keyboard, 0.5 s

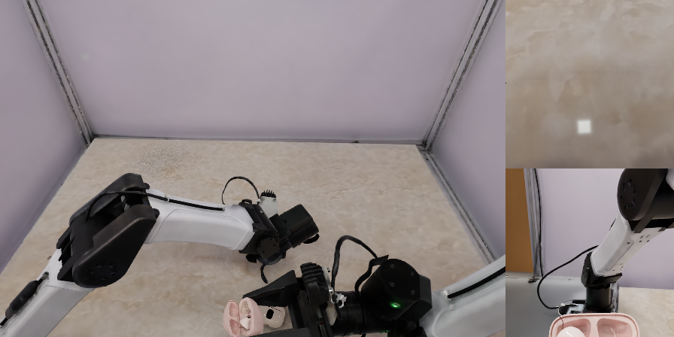R 3 436 195, -98 -16 -14, -14 1 99, 49. L 20 641 486, -5 71 70, 99 13 -6, 31. Camera 657, 0 66 75, 100 0 0

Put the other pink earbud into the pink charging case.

R> x11 L> d1 x4
